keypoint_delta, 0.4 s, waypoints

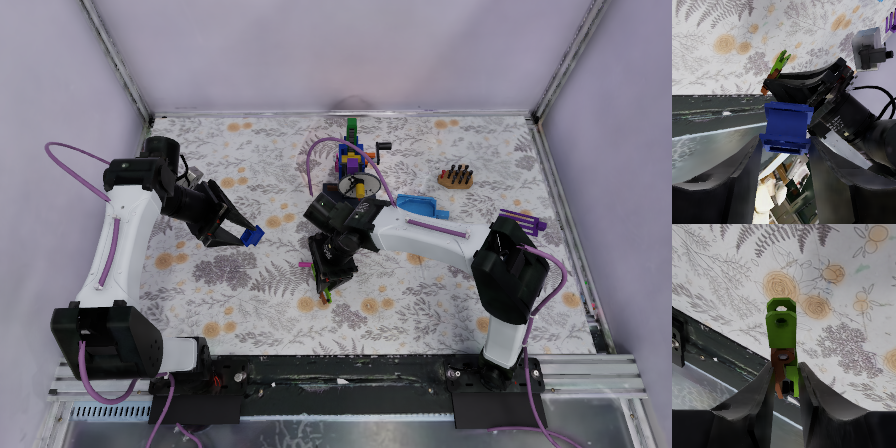R -29 862 363, -39 92 3, 87 36 33, 18. L -182 723 414, 56 81 20, 62 -57 54, 35. Camera 958, 0 86 51, 100 0 0

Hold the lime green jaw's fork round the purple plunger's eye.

R512484507471477504436470514 L512495509506503467538476454
